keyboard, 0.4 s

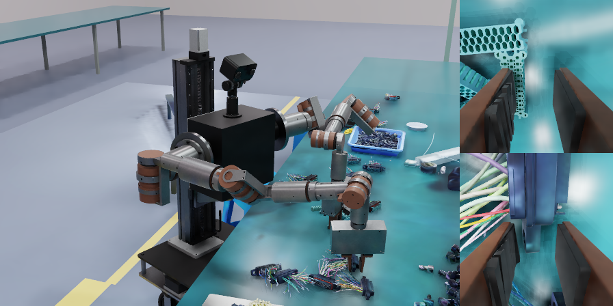R 355 835 1354, 6 98 17, 100 -4 -7, 24. L 342 832 1604, 0 100 0, -53 0 -85, 23. Base. Camera 861, 0 34 94, 100 0 0

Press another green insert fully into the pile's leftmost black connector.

R> x1 L> a2 r4 s4 x1
